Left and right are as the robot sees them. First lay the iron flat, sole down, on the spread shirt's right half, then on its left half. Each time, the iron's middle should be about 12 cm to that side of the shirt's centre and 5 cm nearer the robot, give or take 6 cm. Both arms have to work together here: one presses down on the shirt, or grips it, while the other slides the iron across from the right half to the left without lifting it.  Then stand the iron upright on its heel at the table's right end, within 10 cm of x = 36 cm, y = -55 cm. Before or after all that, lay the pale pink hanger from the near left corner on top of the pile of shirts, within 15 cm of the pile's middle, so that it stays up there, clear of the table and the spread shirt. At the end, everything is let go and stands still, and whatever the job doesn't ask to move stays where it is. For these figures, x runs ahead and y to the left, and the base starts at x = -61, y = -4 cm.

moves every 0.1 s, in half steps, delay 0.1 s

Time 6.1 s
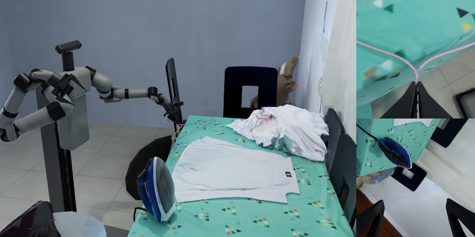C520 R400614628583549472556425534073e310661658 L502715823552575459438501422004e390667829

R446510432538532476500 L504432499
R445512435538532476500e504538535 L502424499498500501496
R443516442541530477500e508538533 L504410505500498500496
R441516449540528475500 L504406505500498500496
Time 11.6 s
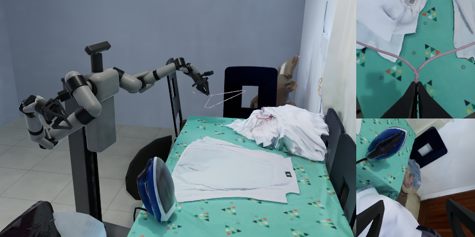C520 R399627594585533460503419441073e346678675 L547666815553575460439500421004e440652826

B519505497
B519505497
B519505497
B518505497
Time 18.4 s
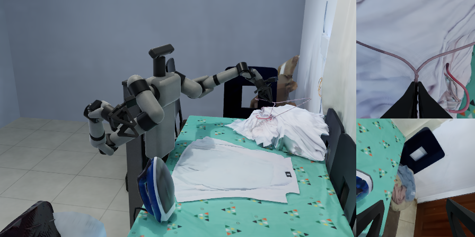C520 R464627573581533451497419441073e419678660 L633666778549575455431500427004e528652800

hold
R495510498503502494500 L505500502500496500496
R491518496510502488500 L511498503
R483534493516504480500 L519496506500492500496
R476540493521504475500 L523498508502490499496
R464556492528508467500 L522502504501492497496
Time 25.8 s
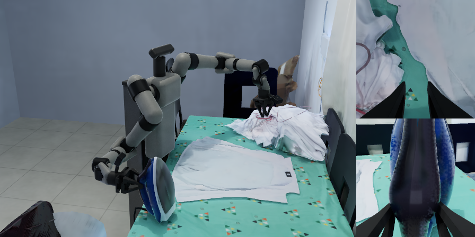C520 R469684581596503472472501404045e438691684 L610666719508599489415501447026e554607778

R545474483513496536490 L438510540486516496500e424440570
R557470479515494544490 L416518559485520497500e391420579
R562470476517494548490 L410512569481522494500
R568472474515490549490 L411514567481524490500
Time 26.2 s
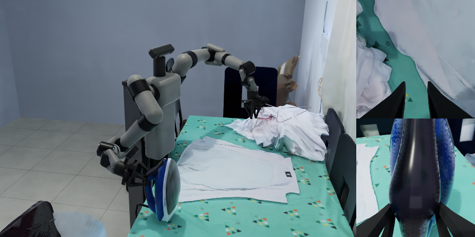C520 R477679577592530475472505404045e430688674 L595670725507597477409497459026e539597790

R571472475513488550490 L407536568485520492500
R577472479512484548490 L401558561485518497500
R585470481511480549490 L407560551485518497500
R599458490505472543490 L410564549486518496500
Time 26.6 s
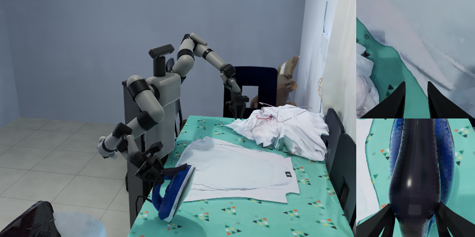C520 R490675572577562486477507403045e422677650 L578678737508592463403498474026e515584797

R611444495499468537490 L410564544486520496500
R619436506493464524490 L408566541485520497500
R620436517491462516490e545392394 L413568540485518497500
R616448530494464510490e549402414 L423576546489514497500e512520505
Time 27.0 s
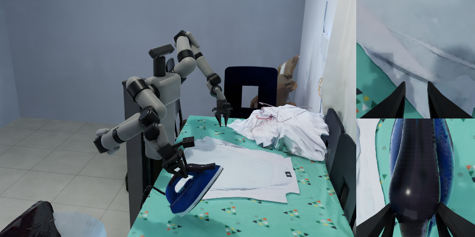C520 R511669573562579504496507400045e426659624 L559691744504587451401499489026e507581795

R617458539494466510490 L427580537489514497500e535536510
R614460554496466505490 L450576518489514497500
R613450562493466499490 L469572506492510498500
R603448569491470496490 L478556498496506500500
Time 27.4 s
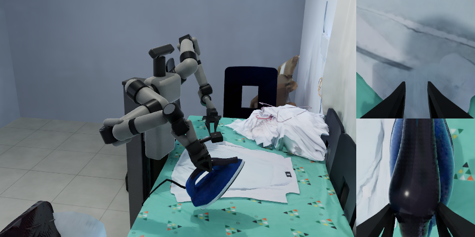C520 R533667583552583519518511402044e436642610 L547706752503584446400501496026e513586796

R593458584496470497490 L481540494496504502500
R582466597496468500490e557416478 L492522493
R575466600493470499490e563438486 L496514497
R566470601487468500490 L497510495
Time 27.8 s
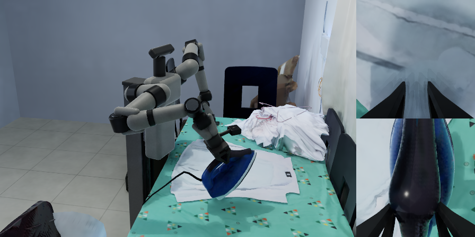C520 R548668602542586530537514408044e448629604 L545714752502584445400501498026e520592797

R561482604484464504490 L498510496
R550506605483460511490 L496510497
R546518602484458516490 L496508497
R537520580476460515490 L496506497
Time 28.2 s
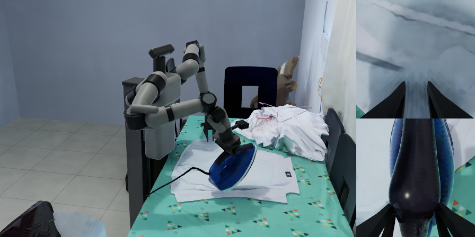C520 R556673623525592531558512419044e462625605 L545715752502583445400501498026e522593797

R532516567474460514490 L498504496
R523508558474456512490 L498502496
R514508559476454511490 L496502497
R504508554474456512490 L496502497
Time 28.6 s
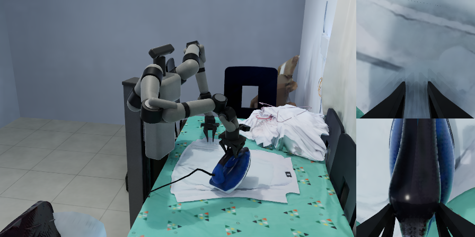C520 R558681635503598520577510436044e476619608 L545716752502583445400501498026e522594797

R499510553473458513490 L496502497
R493508549470460512490 L496502497
R490506549467460511490
R490500544469464510490
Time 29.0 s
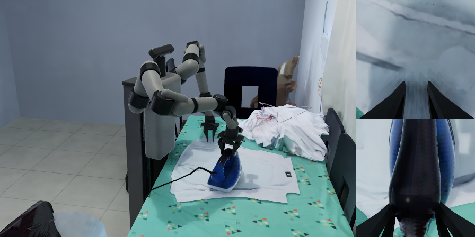C520 R554686645488599500590511458044e486612614 L545716752502583445400501498026e522594797

R491498541471470509490
R496498530478480505490e541458542
R498502522486486503490e532466533
R505508509493494499490
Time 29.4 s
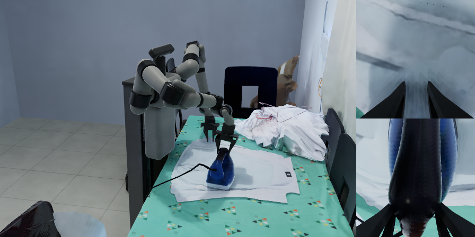C520 R550688652482596481595513473044e495606621 L545716752502583445400501498026e522594797

R505518504
R504526503
R504532500
R503524496
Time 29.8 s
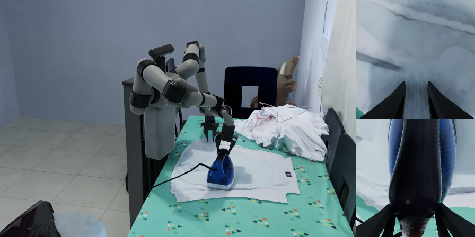C520 R551690654482596479596512475044e497605623 L545716752502583445400501498026e522594797

R501516493
R499510494
R499510494
R500510491
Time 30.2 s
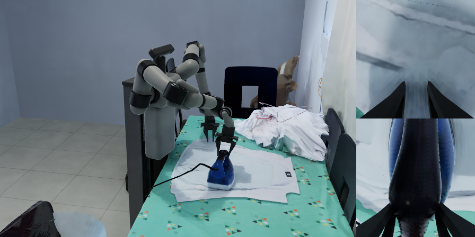C520 R551691654483596479596512475044e498607623 L545716752502583445400501498026e522594797

R500510491
R499508494
R499508494
R506508511 L497504499
R513508527497498499490 L497506499
R518508550500494500490 L497506499
R523504567502490499490 L496504497
R527500579502488499490 L496504497
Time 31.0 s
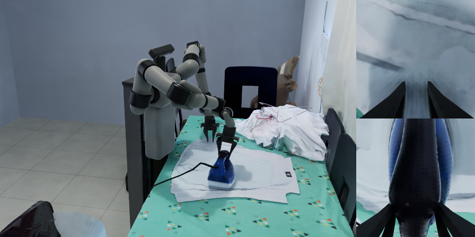C520 R553693657482596477596512474044e502608626 L545716752502583444400501498026e522594797

R530498584504486498490 L496504497
R529500587504486498490 L496504497
R530500588503486496490e547498557 L496504497
R530500593504484495490e545496562 L498504496
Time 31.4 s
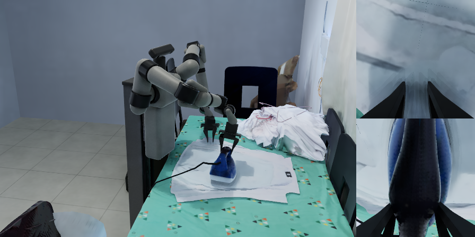C520 R557693668481595477596513475044e510609634 L545716752502583445400501498026e523594797

R530500593503482494490 L498504496
R534500591503482494490 L496504497
R538500591503480494490 L496504497
R539500593505480493490 L498502496
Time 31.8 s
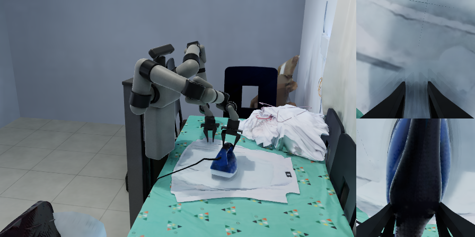C520 R560693681481595476597513479045e516609643 L545716752502583445400501499026e523594797

R542500593506480490490 L497502495
R544500601506480490490 L495504496
R500500500500500500460 L500500500 B500500500
R500500500500500500460
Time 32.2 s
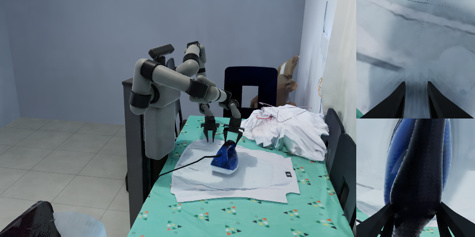C520 R564693688480595475597514479047e520610650 L545716752502583444400501499026e523594797

R497498490500500500460 L498500501
L498498501
L496496502
L498496501
